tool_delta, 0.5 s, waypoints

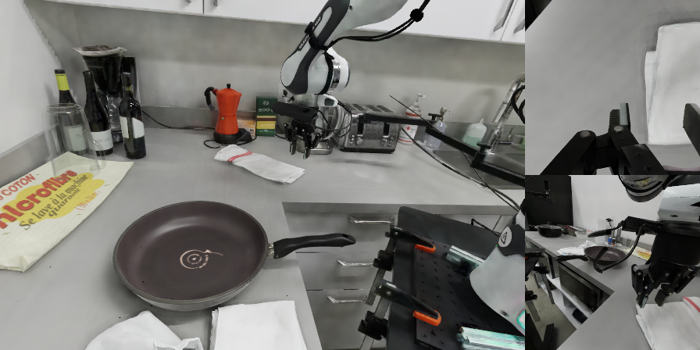R 153 362 885, 1 100 0, -77 0 63, 47. Camera 470, 4 45 89, 100 -8 0

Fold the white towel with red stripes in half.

R485516586500501500500
